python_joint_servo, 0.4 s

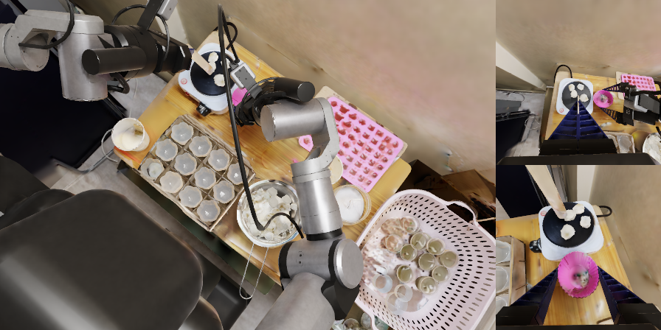R joints -64 -16 41 -70 -62 66 -121, 462 115 75, 16 61 -77, 98 -20 5, 74. L joints -38 83 -24 -136 53 73 15, 430 242 218, 67 -7 -74, 9 -98 18, 2. Camera 194 -99 935, 15 12 -98, 61 -79 0
right.servo_j([-1.119, -0.287, 0.707, -1.225, -1.076, 1.152, -2.114])
right.gripper.move(0.074)
left.servo_j([-0.658, 1.442, -0.424, -2.380, 0.930, 1.267, 0.257])
left.gripper.move(0.002)

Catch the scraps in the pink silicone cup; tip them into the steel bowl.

right.servo_j([-1.139, -0.295, 0.742, -1.213, -1.101, 1.127, -2.107])
right.gripper.move(0.067)
left.gripper.move(0.000)
